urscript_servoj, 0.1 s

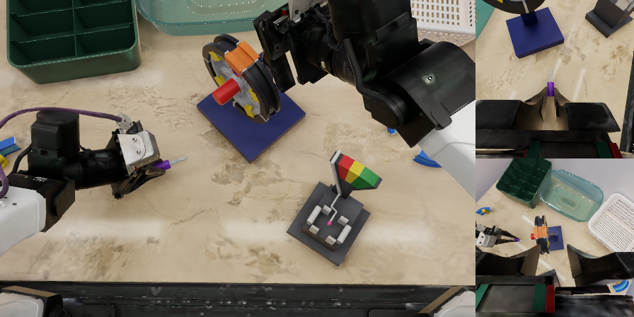R joints 35 87 90 -36 0 -2, 355 -56 290, 67 48 -56, 59 -81 2, 62. L joints -9 79 25 8 48 41, 264 146 51, 33 -81 -48, -94 -35 -4, 14. Camera -2 -2 848, 33 1 -94, 1 -100 -1
servoj([0.6075, 1.5123, 1.5624, -0.6269, -0.0081, -0.0328]) # right
rq_move(69) # right
servoj([-0.1655, 1.3825, 0.4430, 0.1421, 0.8436, 0.7087]) # left
rq_move(212) # left

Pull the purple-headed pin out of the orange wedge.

rq_move(70) # right
servoj([-0.1670, 1.4069, 0.4432, 0.1211, 0.8698, 0.7110]) # left
rq_move(255) # left
